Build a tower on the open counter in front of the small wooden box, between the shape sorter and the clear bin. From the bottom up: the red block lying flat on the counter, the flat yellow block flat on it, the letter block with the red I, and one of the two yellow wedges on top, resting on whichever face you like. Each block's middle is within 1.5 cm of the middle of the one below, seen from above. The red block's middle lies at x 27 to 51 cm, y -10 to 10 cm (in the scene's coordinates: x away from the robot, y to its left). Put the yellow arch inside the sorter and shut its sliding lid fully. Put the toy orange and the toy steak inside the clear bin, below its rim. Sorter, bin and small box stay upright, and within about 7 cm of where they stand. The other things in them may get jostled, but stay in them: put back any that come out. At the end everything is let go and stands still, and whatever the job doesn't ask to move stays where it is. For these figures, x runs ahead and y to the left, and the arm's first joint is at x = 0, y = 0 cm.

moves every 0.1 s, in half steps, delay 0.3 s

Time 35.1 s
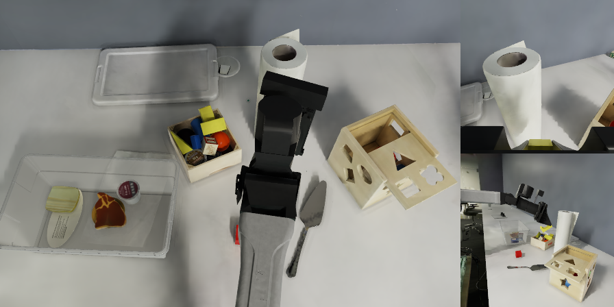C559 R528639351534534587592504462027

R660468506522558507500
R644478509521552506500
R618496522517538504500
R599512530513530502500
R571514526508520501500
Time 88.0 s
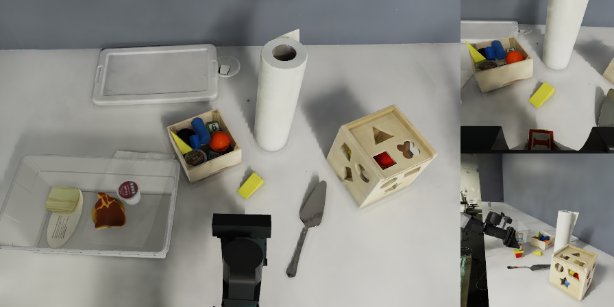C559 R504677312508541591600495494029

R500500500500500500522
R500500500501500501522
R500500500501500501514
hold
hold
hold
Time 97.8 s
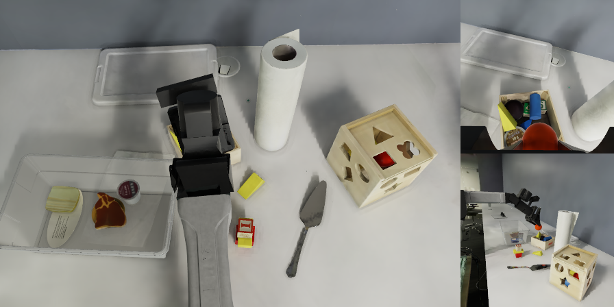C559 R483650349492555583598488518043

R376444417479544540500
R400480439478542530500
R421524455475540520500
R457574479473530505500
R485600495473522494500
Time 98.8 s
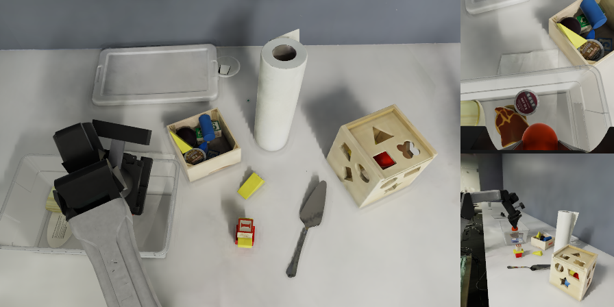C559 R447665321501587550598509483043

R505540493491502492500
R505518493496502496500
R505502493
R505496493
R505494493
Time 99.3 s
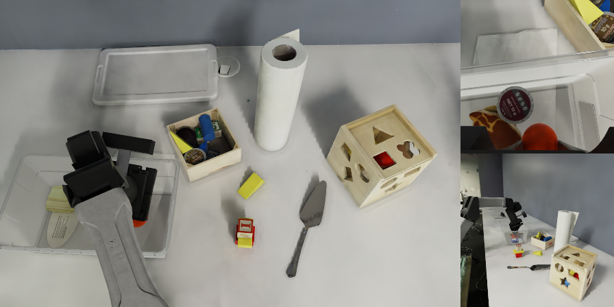C559 R448679321507592540598501481043

R505494493
R503490495
R502488496
R499484499
R499480501505498503500
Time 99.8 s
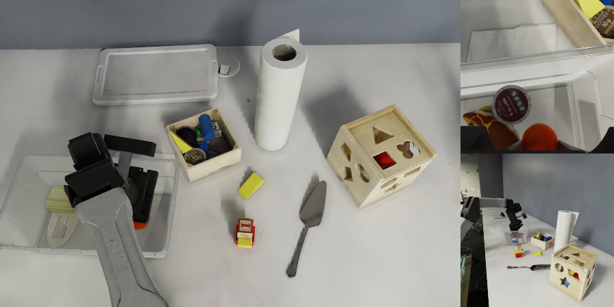C559 R448681321508592538598499480043

R499478501505500503500
R500480503
R499484501
R500492503
R500496503
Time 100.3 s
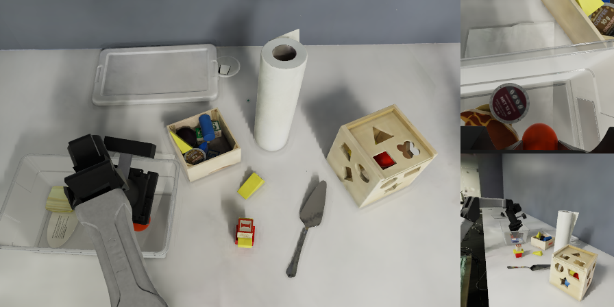C559 R448681320509592538598498480043

hold
R500496503
R500498503
R499498501
R499498501
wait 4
R499498501500500500518
R499498501500500500518
R499498501500500500512
R501504499
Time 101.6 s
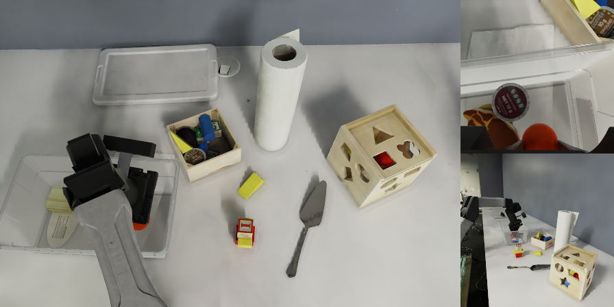C559 R448679320509592539598499480043

R501506499
R501506499
R502474496505500503500
R503442495514500507500
R505396493526502512500
R507360493536504516500
R521342503544514514500
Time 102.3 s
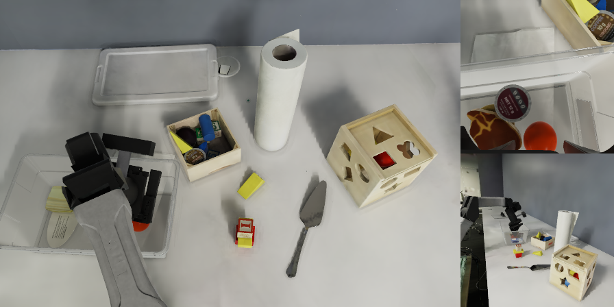C559 R448678321508591540598500480061

R533340513550524512500
R566356527556540506500
R594370537558554502500
R626448540539554495495
R655530542516554488495
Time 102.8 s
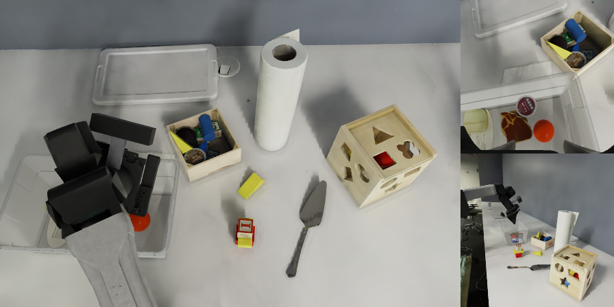C559 R451649321502577563596516477061

R663612543493544483493
R652654542480536483500
R641654533477528486495
R639634527481524487500
R630626524481520487495
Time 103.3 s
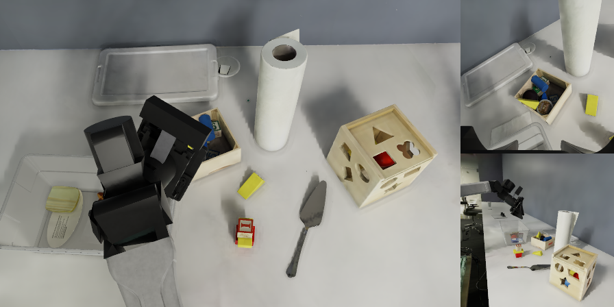C559 R475642330525559577585525453051

R622630520478518487495
R592638520474514488495
R568642520470512487500
R540622512471508488500
R528600507477506489500
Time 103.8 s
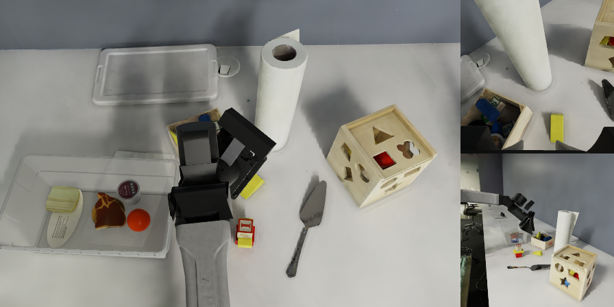C559 R502660337542560568575519437041

R523566501485506492500
R520544498489504494500
R516538497490504495500
R516540497490502495500
R516540497490502495500
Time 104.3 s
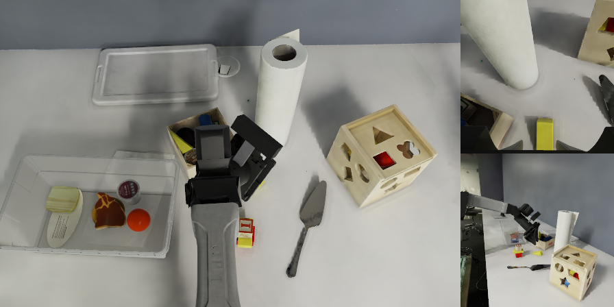C559 R507674340547565560573510432042

R514540498490502495500
R512538495489502496500
R507530493490500498500
R503518495
R502508496
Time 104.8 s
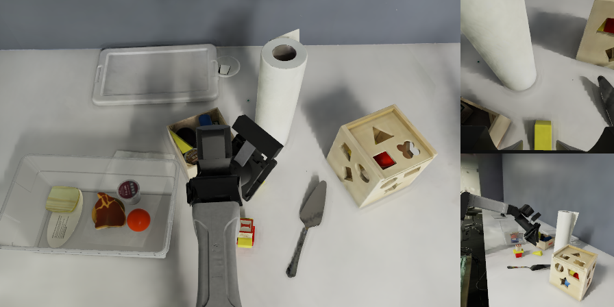C559 R508675341549565559572508431042

R500504497
R500504497
hold
hold
hold
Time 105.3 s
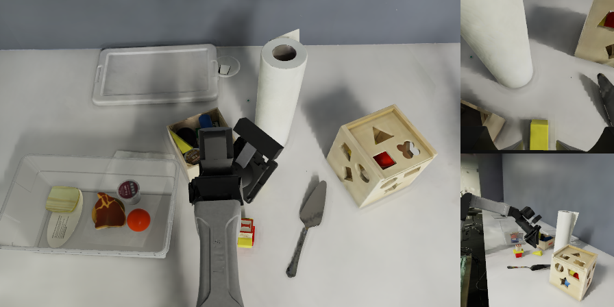C559 R509678340549566557572505431042

hold
R505512509500504497500
R510524518498506494500
R513532523496508493500
R515524532499508493500
R509494532506506495500
R507472529513504497500
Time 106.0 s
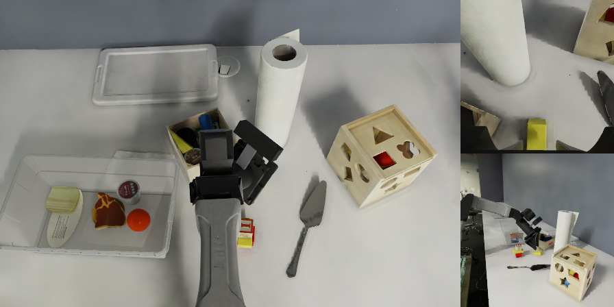C559 R510683340551568553572501430042

R504462523514504498500
R503464521513502499500
R506478522509504498500
R508492525506506495500
R509504522503506495500
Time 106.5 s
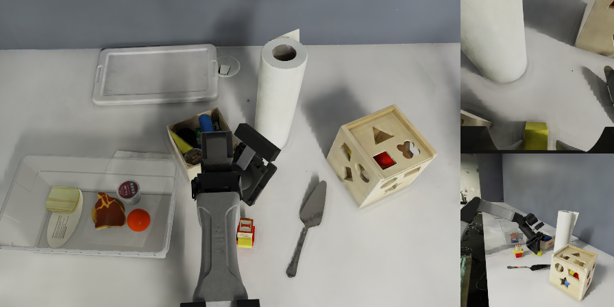C559 R511689342554568550570497429042

R508518515499506496500
R505508512
R502492511
R501490510
R499490511
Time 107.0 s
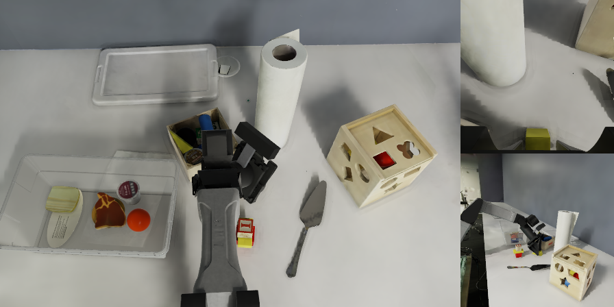C559 R512690343556567548569494428042

R499490511
R499490511
R499492508
R500494506
hold
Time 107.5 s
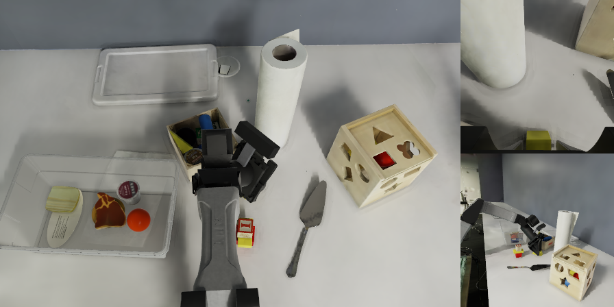C559 R513690344557566548568494427042

hold
hold
hold
hold
hold
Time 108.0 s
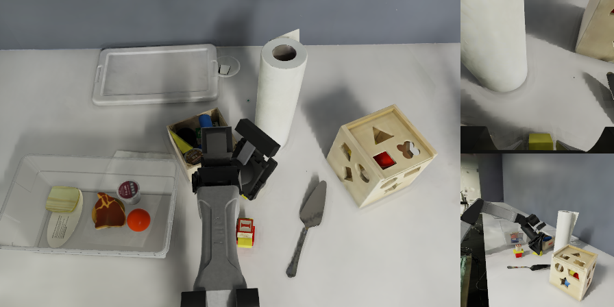C559 R513689345557566549568496427042

R499500499500498500495
R499500499500498500495
R499500499500498500490
R499500499500500500490
R499502499500500500490
R499500499500500500490
R499500499500500500495
R499500499500500500490
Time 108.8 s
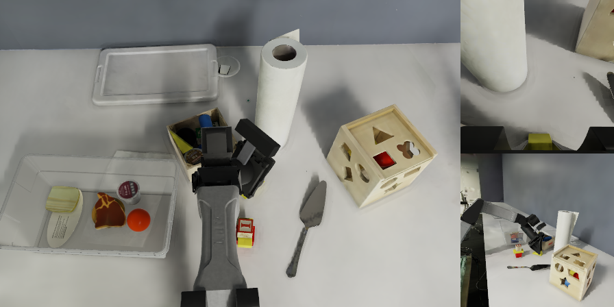C559 R513689345557566549568496427027

R499500499500500500495
R499500499500500500495
R499500499500500500495
R499502499500500500505
hold
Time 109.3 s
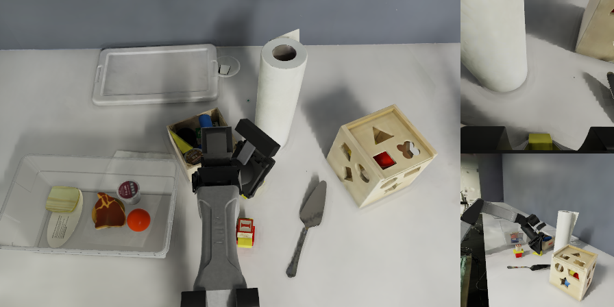C559 R513689345557566549568496427026

hold
R501468499507500499500
R500436500514500501500
R500408497521500500500
R500382497527500500500
R499370477527498500500
R497374460525498502500
R487376455517474498500
R480376459509450495500
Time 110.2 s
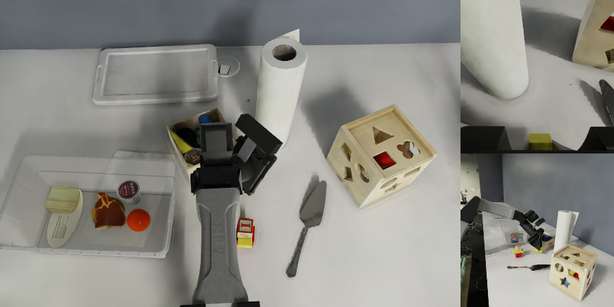C559 R513680345557562554568501426026

R469396437504424489500
R465416409501410486500
R465456384495408483500
R460480386495410483500
R463530415487424488500
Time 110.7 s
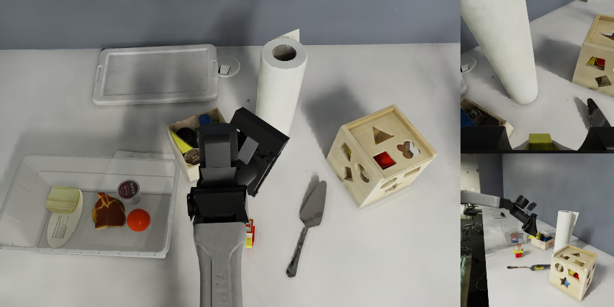C559 R510658335544555571582508443026

R465568445478440493500
R473574476479460497500
R481560487482474500500
R489532496490484501500
R496518498494490500500
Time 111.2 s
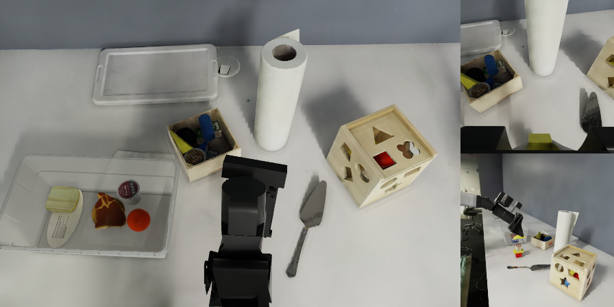C559 R506660316515559580598500482026

R497514497496494501500
R500512497496494501500
R500512497496496501500
R500512497
R499510499
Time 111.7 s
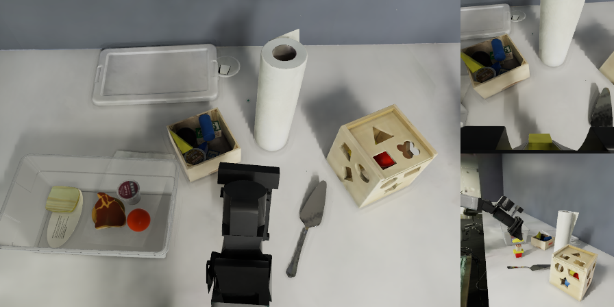C559 R505664316509562578599499489026

R499508499
R500506497
hold
hold
hold
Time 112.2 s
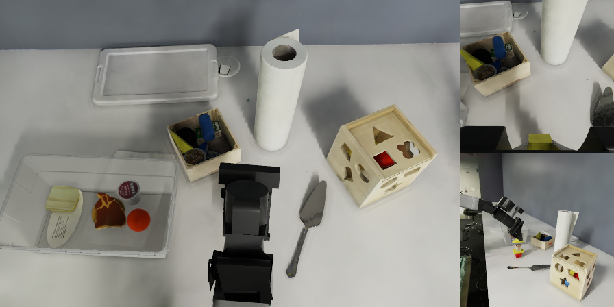C559 R505665316508563577600499490026

hold
R500508500497498500500
R500518500
R499526501494498500500
R499528501493498498500
R498520504
R498512504497498500500
R500504506
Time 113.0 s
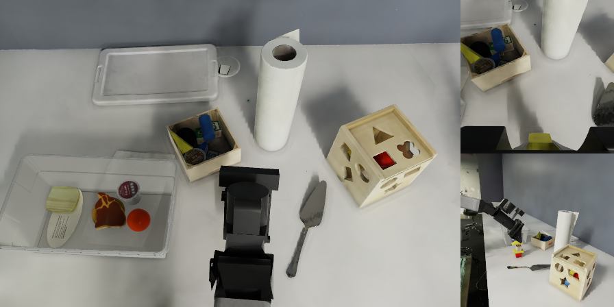C559 R505669315507566575600499491026

R498500507
R498496507
R498496507
R498496507
R498496507
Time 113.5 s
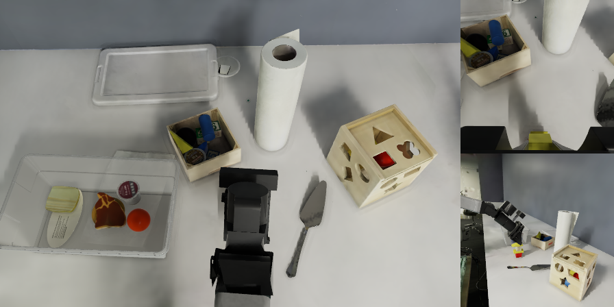C559 R505671315507568573600499492026

R498496507
R500496506
R498496504
R498496504
R498496504
R500496503
hold
R499496501
hold
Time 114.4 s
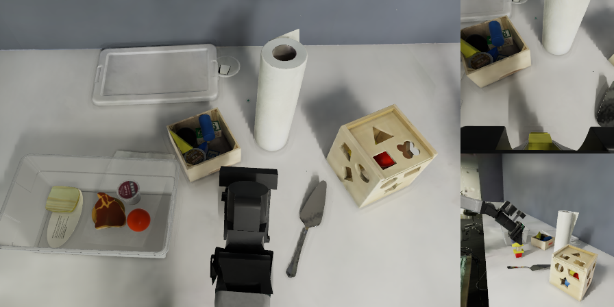C559 R505671315507568573600499492026

hold
hold
hold
R500498500501500499522
R500496500501500499522
R500498500501500499514
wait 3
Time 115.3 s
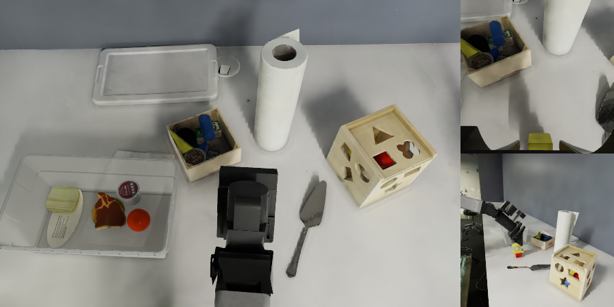C559 R505671315506568573600499492050

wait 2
R502472496507500499500
R502446493514500498500
R500410482527500497500
R499378472537500497500
R497372442541500495515
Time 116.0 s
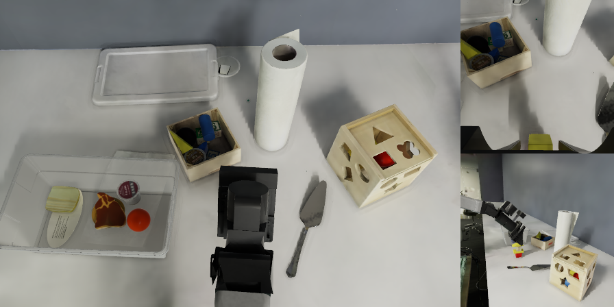C559 R505671316506567574600499492048

R494390415539500495515
R493428410529500496515
R493456423520500498506
R497494452507500499508
R498518470
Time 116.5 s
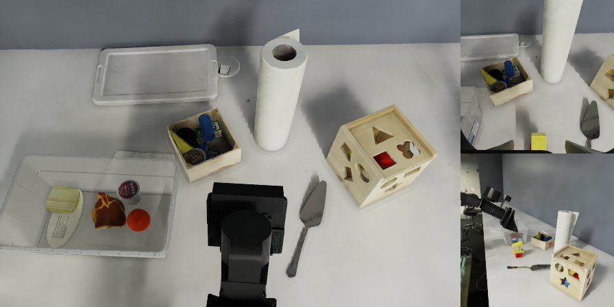C559 R504647306508545589600499492066

R500528484492500499500
R501526489492500499500
R501520492
R501518492
R501518492
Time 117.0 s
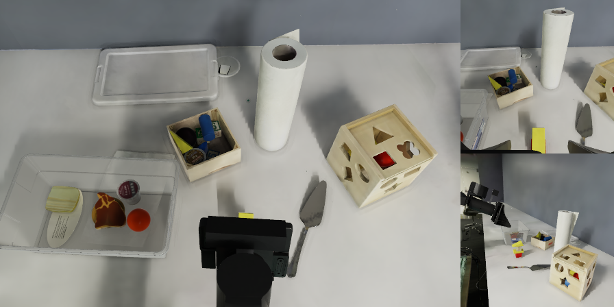C559 R503642299508538592600499492072

R501518492
R499514493
R500510494
R500502497
hold
hold
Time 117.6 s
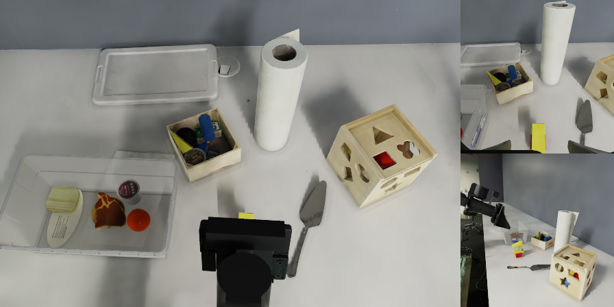C559 R503644298508540591600498492072

hold
hold
hold
hold
hold
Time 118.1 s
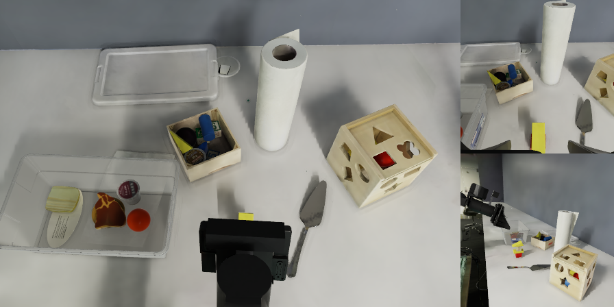C559 R503644298508540591600498492072

hold
hold
hold
hold
hold
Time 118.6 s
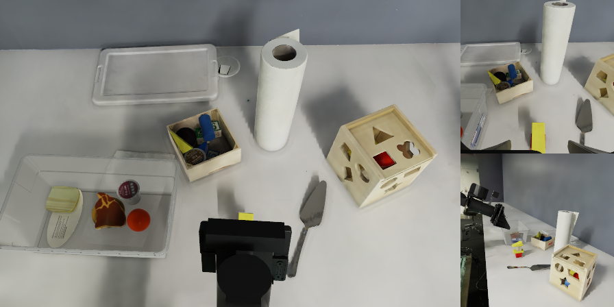C559 R503644298508540591600498492072

hold
hold
hold
hold
hold
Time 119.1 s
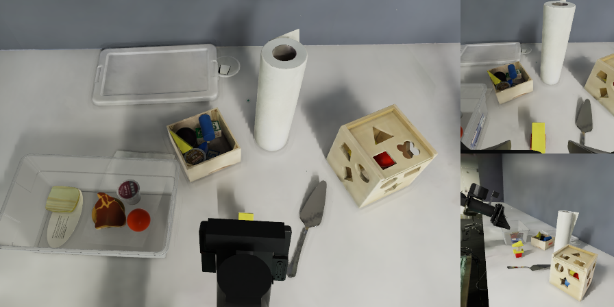C559 R503644298508540591600498492072

done
